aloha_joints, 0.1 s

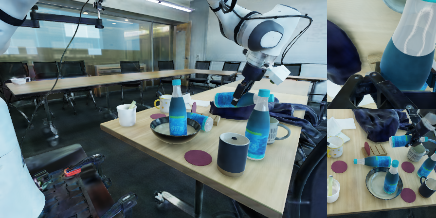R joints -21 50 17 -71 12 121 -118, 769 -35 145, 10 39 -92, -98 -14 -17, 66. Camera 91 -380 325, 60 74 -30, 78 -62 0
[-0.362, 0.874, 0.298, -1.247, 0.215, 2.116, -2.052, 0.73]

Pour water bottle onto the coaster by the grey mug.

[-0.221, 0.795, 0.160, -1.302, 0.041, 2.120, -1.848, 0.29]
